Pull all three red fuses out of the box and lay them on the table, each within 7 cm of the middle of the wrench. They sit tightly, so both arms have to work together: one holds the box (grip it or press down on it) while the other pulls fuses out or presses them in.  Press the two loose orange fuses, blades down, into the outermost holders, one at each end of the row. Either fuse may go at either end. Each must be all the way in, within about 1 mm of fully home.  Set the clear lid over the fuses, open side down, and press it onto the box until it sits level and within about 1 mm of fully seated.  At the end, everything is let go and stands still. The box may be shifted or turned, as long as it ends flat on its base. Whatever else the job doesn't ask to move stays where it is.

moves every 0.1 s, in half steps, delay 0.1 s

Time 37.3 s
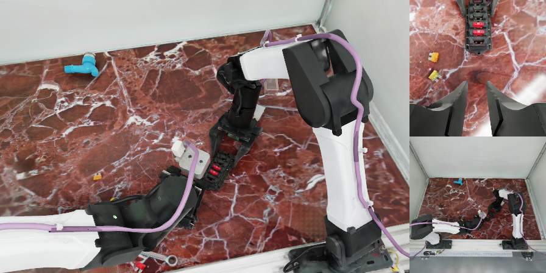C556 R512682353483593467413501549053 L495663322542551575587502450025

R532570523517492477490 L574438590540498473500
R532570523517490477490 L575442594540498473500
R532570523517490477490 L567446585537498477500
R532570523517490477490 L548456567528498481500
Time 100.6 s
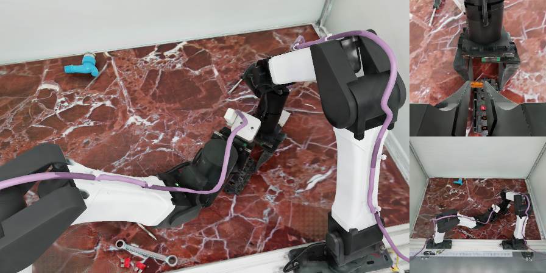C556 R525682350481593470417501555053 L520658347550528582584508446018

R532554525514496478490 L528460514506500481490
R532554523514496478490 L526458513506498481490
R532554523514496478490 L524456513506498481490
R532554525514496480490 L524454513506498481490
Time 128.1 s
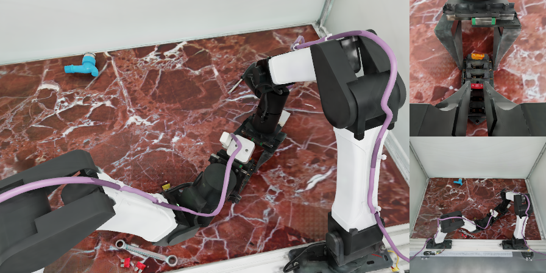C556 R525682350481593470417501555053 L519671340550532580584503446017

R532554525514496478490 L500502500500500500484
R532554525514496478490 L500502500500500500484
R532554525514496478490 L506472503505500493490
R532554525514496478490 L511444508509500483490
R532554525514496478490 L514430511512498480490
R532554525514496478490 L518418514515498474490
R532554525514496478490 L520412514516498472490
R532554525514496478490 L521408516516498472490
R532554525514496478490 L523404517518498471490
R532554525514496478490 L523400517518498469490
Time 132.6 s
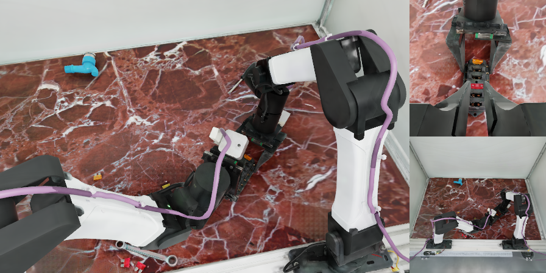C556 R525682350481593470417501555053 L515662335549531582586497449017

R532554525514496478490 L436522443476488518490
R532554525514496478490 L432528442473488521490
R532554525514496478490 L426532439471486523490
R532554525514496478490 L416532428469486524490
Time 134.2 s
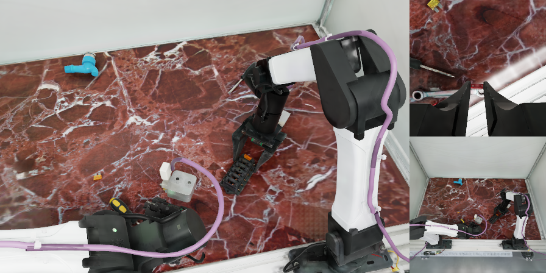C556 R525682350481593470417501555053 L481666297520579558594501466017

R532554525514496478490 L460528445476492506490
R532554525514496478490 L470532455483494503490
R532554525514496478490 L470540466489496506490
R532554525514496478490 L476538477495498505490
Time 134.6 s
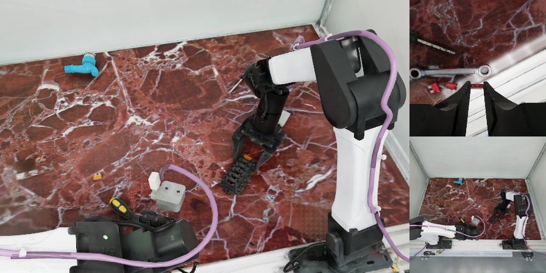C556 R525682350481593470417501555053 L478669291518584552595499469017

R532554525514496478490 L483534484
R532554525514496478490 L488532489
R532554525514496478490 L491524494
R532554525514496478490 L489522494
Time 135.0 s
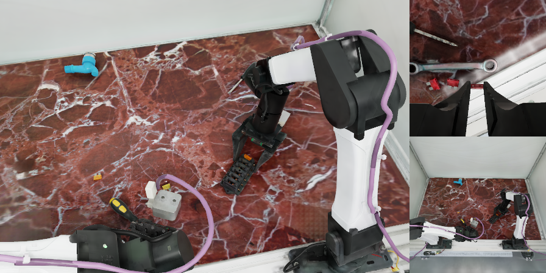C556 R525682350481593470417501555053 L476673290518584551595498469018

R532554525514496478490 L485524493499500506490
R532554525514496478490 L479526492498500510490
R532554525514496478490 L477524491498500512490
R532554525514496478490 L481520492498500510490
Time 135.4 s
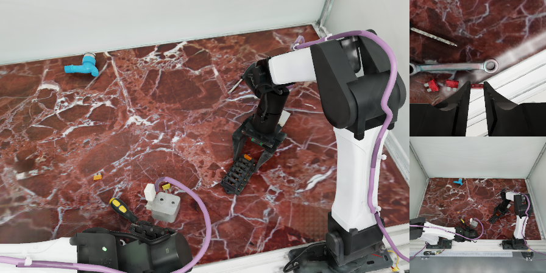C556 R525682350481593470417501555053 L476674290518584551595498469018

R532554525514496478490 L483518493498500510490
R532554525514496478490 L483516495498498508490
R532554525514496478490 L483516495498498508490
R532554525514496478490 L485516495498498508490
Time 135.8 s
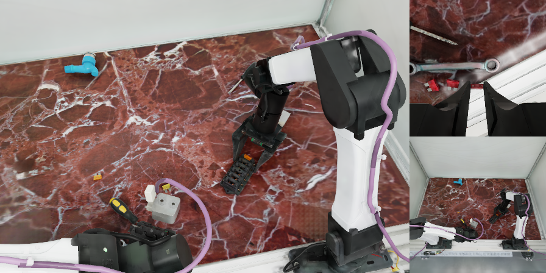C556 R525682350481593470417501555053 L476675289518584551595499469018

R532554525514496478490 L485514495498500508490
R532554525514496478490 L490508498
R532554525514496478490 L492502498
R532554525514496478490 L494500501
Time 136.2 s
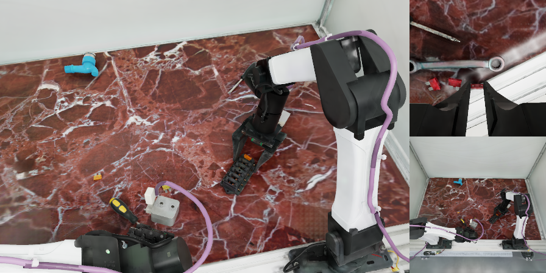C556 R525682350481593470417501555053 L474676289516585550595501469018

R532554525514496478490 L494500501
R532554525514496478490 L496500501
R532554525514496478490
R532554525514496478490
R532554525514496478490
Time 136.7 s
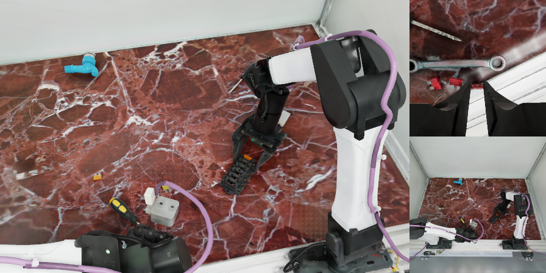C556 R525682350481593470417501555053 L474676289515585550595501469018

R532554525514496478490 L500500502502500500521
R532554525514496478490 L500498502502500500521
R532554525514496478490 L500498502500500500519
R532554525514496478490
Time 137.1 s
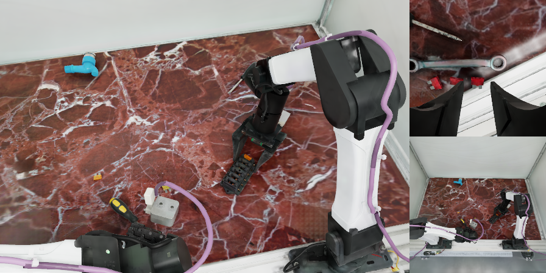C556 R525682350481593470417501555053 L474676289515585550595502469037

R532554525514496478490
R532554525514496478490
R532554525514496478490
R532554525514496478490 L491472496497502506500
R532554525514496478490 L479444494492506511500
R532554525514496478490 L464418528480498508500
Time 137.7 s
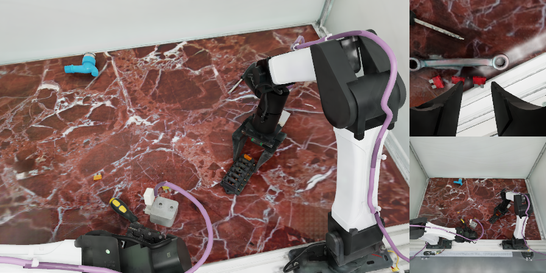C556 R525682350481593470417501555053 L472675288512586549595505468037

R532554525514496478490 L455402563471488502500
R532554525514496478490 L441426580467480502500
R532554525514496478490 L438456565464484505500
R532554525514496478490 L444478546465492503500
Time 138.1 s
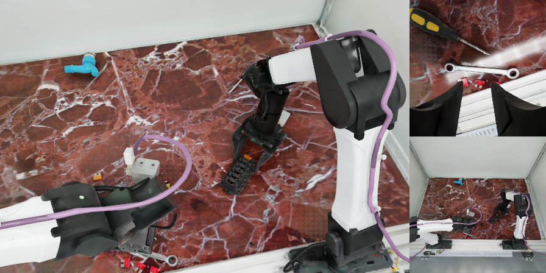C556 R525682350481593470417501555053 L464662302505591542599502484037

R532554525514496478490 L469488524471500502500
R532554525514496478490 L471490533474496499500
R532554525514496478490 L472490541476492497500
R532554525514496478490 L462488558474486495500
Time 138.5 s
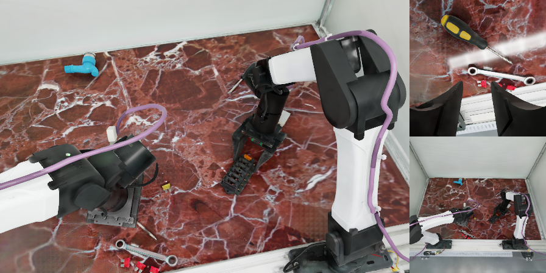C556 R525682350481593470417501555053 L457662308499595531599504490037

R532554525514496478490 L472490548481490494500
R532554525514496478490 L473490544479492492500
R532554525514496478490 L473490546477490491500
R532554525514496478490 L464488560475484491500
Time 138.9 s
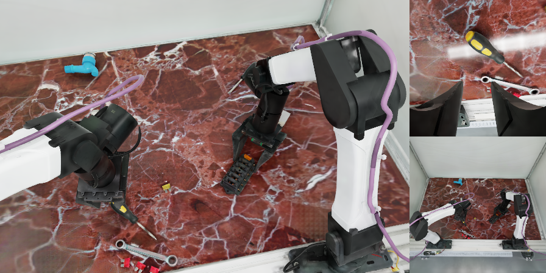C556 R525682350481593470417501555053 L450661317496598520600504501037

R532554525514496478490 L456496569475478491500
R532554525514496478490 L459502565476480489500
R532554525514496478490 L461506564474480487500
R532554525514496478490 L477502546480488488500
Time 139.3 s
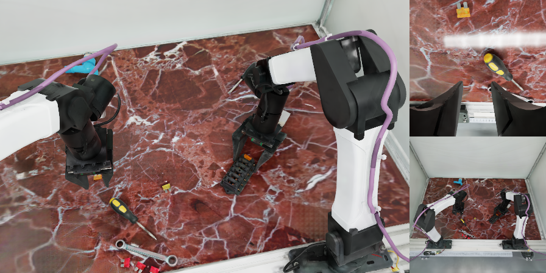C556 R525682350481593470417501555053 L440662330494599508598505517037

R532554525514496478490 L484514540486490487500
R532554525514496478490 L489524535490492488500
R532554525514496478490 L497518526492494488500
R532554525514496478490 L493522535494492489500
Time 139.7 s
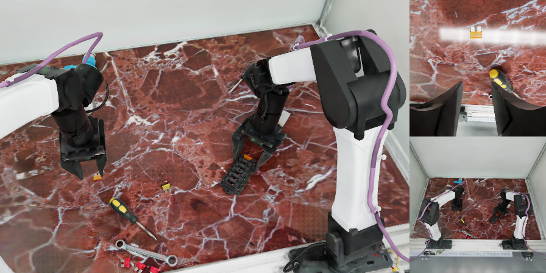C556 R525682350481593470417501555053 L436666336495600501597505523037

R532554525514496478490 L497520538498494489500
R532554525514496478490 L498518542500494488500
R532554525514496478490 L499516535500496488500
R532554525514496478490 L504516529502498488500
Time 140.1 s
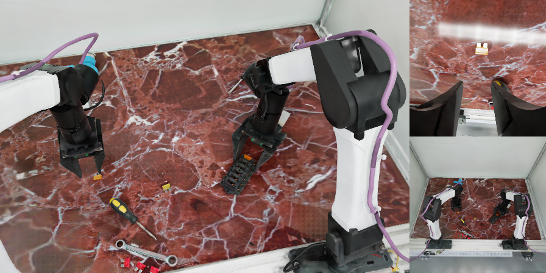C556 R525682350481593470417501555053 L434669339495600498596505527037

R532554525514496478490 L509514526506498491500
R532554525514496478490 L513514525508500491500
R532554525514496478490 L512516523506500491500
R532554525514496478490 L511518518506500491500
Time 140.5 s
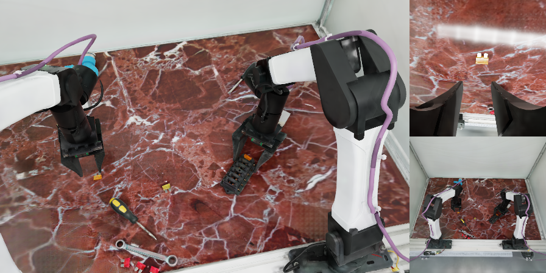C556 R525682350481593470417501555053 L433672341496600500596504528037

R532554525514496478490 L509520508502500492500
R532554525514496478490 L508522500497500493500
R532554525514496478490 L507518495495500493500
R532554525514496478490 L507516495495500493500
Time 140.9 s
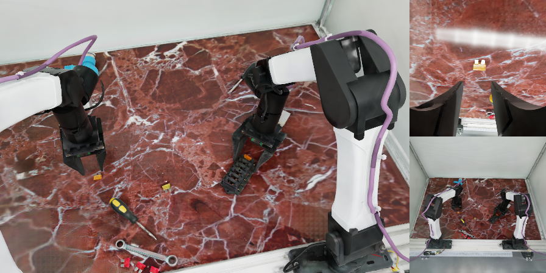C556 R525682350481593470417501555053 L434673342496600501596504528037

R532554525514496478490 L507510495497500493500
R532554525514496478490 L509508498498500491500
R532554525514496478490 L509506498498500491500
R532554525514496478490 L508506500500500492500
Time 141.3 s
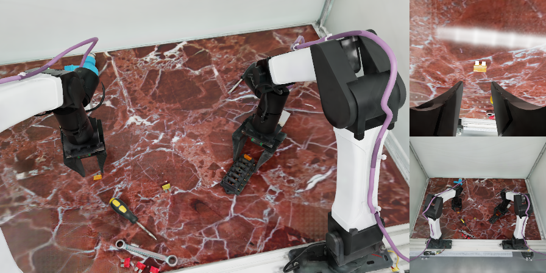C556 R525682350481593470417501555053 L434674342496600500596504528037

R532554525514496478490 L506506499499500494500
R532554525514496478490 L504506499
R532554525514496478490 L502502498
R532554525514496478490 L502502500
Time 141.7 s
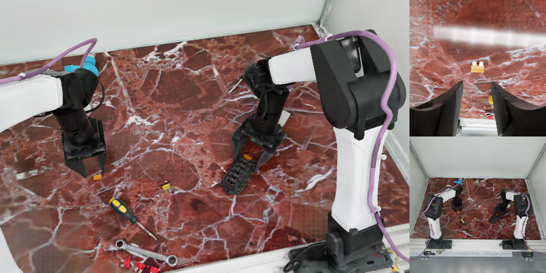C556 R525682350481593470417501555053 L434675342499600499596501528037

R532554525514496478490
R532554525514496478490
R532554525514496478490
R532554525514496478490 L497508506500504500500
R532554525514496478490 L496516509502508500500
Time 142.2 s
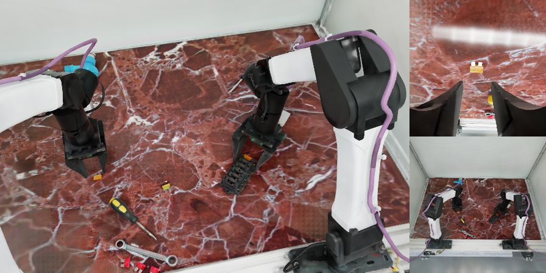C556 R525682350481593470417501555053 L435675342499600499596501527037

R532554525514496478490 L495522513502510500500
R532554525514496478490 L497520514504510501500
R532554525514496478490 L498518510502506500500
R532554525514496478490 L499516506
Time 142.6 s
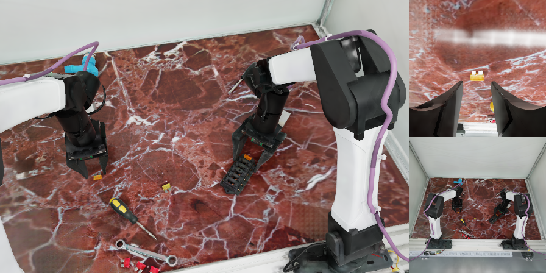C556 R525682350481593470417501555053 L434678343499600500597501523037

R532554525514496478490 L500516502
R532554525514496478490 L498514498
R532554525514496478490 L498512498500500500500
R532554525514496478490 L498506500
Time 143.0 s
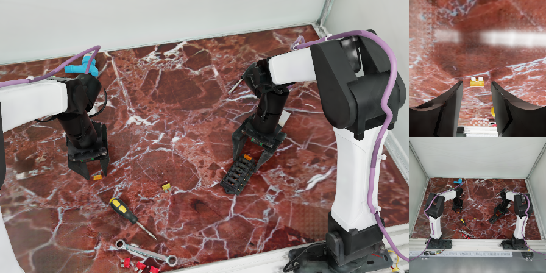C556 R525682350481593470417501555053 L434681343499600499597501523037

R532554525514496478490
R532554525514496478490
R532554525514496478490
R532554525514496478490
R532554525514496478490
R532554525514496478490
R532554525514496478490
R532554525514496478490 L500504500
R532554525514496478490 L500506500500500502500
R532554525514496478490 L500506500500500502463
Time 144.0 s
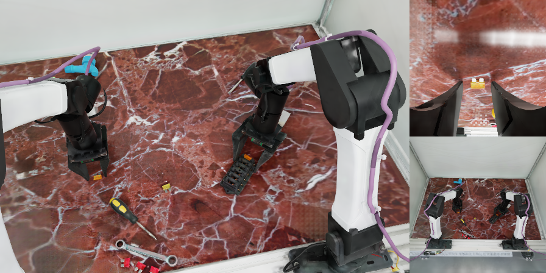C556 R525682350481593470417501555053 L434681343500600499597501523037

R532554525514496478490 L500506500500500502463
R532554525514496478490 L498506500498500502475
R532554525514496478490 L496504497497500504484
R532554525514496478490 L496504497497500504484
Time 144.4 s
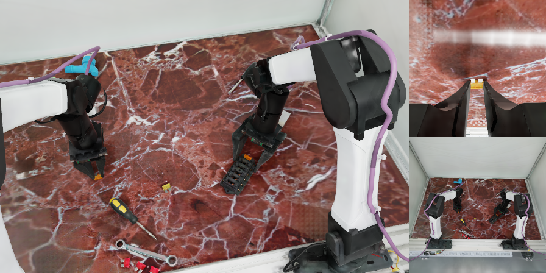C556 R525682350481593470417501555053 L434681343501600500597499523017

R532554525514496478490 L496504497497500504484
R532554525514496478490 L497498495497488504490
R532554525514496478490 L497490495497476504490
R532554525514496478490 L497488495497460504490
R532554525514496478490 L494488497498448502490
R532554525514496478490 L494488499500440502490
R532554525514496478490 L493486496500438502490
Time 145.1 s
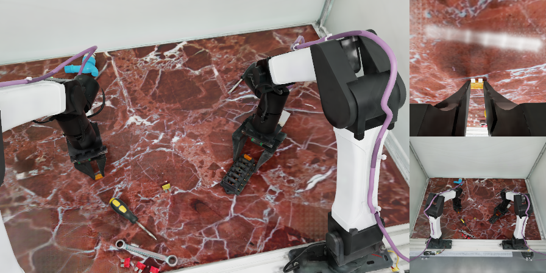C556 R525682350481593470417501555053 L435681343501600499592500539017

R532554525514496478490 L493484495499438504490
R532554525514496478490 L491484494501438504490
R532554525514496478490 L489482494501440504490
R532554525514496478490 L489482496503440505490
